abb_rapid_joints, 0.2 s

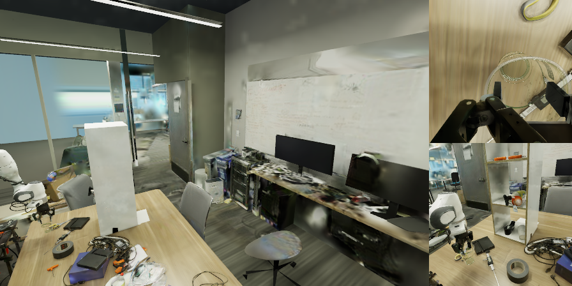R joints 30 18 -10 -151 8 171 91, 409 127 150, 2 -1 -100, 98 19 2, 52. Camera 850 -1805 1152, 50 83 -24, 86 -51 0
MoveAbsJ [29.5,18.4,-9.7,-150.5,8.4,171.2,91.1], vmax, fine, tool0;
g_MoveTo 52.0;

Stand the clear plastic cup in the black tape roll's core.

MoveAbsJ [31.5,15.1,-11.8,-152.1,7.1,168.9,92.1], vmax, fine, tool0;
g_MoveTo 51.9;
